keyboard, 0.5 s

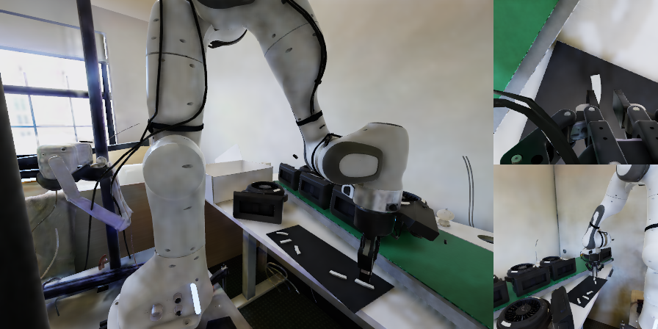R 287 341 413, 0 100 -2, -64 -1 -77, 22. Camera 381, 0 20 98, 100 -1 0

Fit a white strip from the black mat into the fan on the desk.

> f3
